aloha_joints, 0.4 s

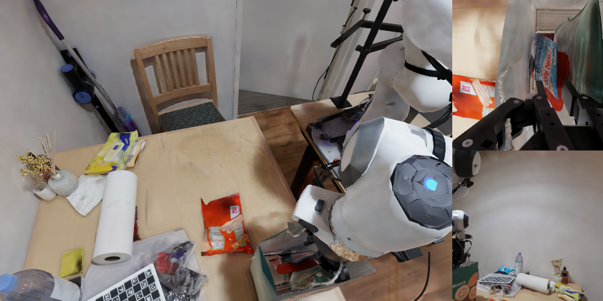R joints -11 15 51 -117 -20 120 54, 448 324 249, -2 -13 -99, 4 99 -14, 25. Camera 674 429 788, -17 -61 -77, -96 27 0
[-0.188, 0.262, 0.893, -2.044, -0.342, 2.094, 0.946, 0.28]

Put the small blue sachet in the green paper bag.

[-0.223, 0.087, 0.898, -1.880, -0.152, 1.869, 0.785, 0.68]
